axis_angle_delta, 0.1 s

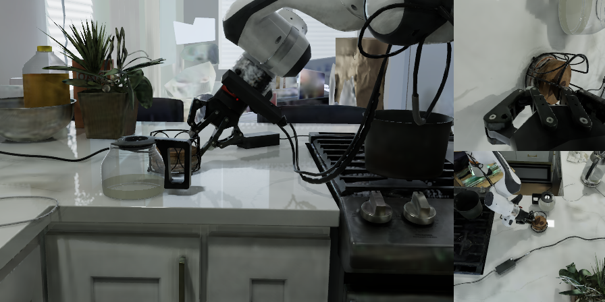R 830 -35 53, 32 52 -79, 39 69 61, 27. Camera -112 653 295, 75 -62 -21, -64 -77 1

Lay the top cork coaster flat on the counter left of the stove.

position: 1.0 0.1 -0.4; rotation: -0.25 -0.85 -0.47 1.1; gripper: 2.7
